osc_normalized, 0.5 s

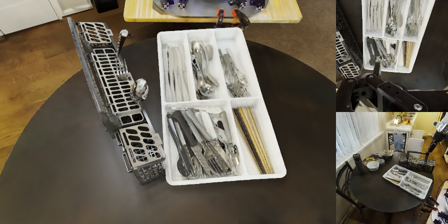R 353 -53 421, 28 5 -96, -21 98 -1, 87. Camera 825 -152 569, -46 -2 -89, -2 100 -1

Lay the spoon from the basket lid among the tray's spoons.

[0.335, -0.229, -0.218, -0.077, -0.054, -0.056, -0.99]
